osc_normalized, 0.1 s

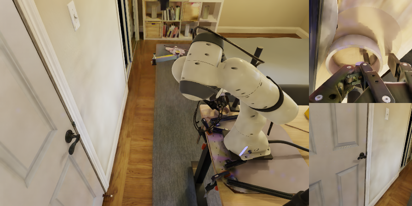R 21 -301 19, -30 -16 -94, 47 -88 0, 35. Camera 434 540 859, 0 -72 -69, -100 0 0

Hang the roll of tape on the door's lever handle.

[0.007, 0.012, -0.001, 0.007, -0.006, 0.005, 1.00]
